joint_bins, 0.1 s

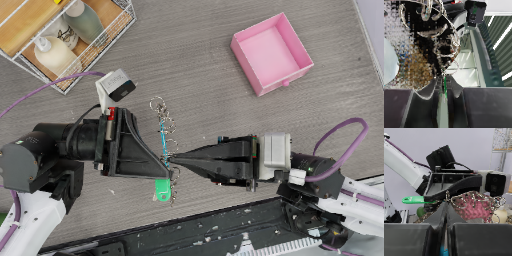R joints 51 72 25 77 -20 11, 179 19 333, 24 85 48, 96 -27 0, 2. L joints -23 80 42 65 81 -118, 169 47 335, -26 -96 7, 4 6 100, 4. Camera 141 5 764, 18 -4 -98, -22 -98 0

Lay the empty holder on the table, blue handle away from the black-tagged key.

128 128 128 128 128 128 0 128 129 127 132 128 126 0
